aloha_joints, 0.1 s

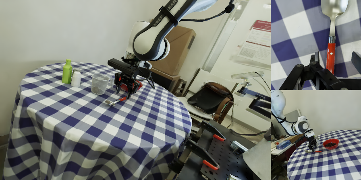R joints 0 37 1 -119 -7 157 90, 572 15 30, 1 0 -100, 99 13 0, 58. Camera 200 500 314, 50 -79 -36, -74 -61 30
[-0.008, 0.654, 0.024, -2.085, -0.116, 2.741, 1.568, 0.69]

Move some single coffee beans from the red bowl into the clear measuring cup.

[-0.049, 0.553, 0.034, -2.089, -0.099, 2.638, 1.520, 0.69]
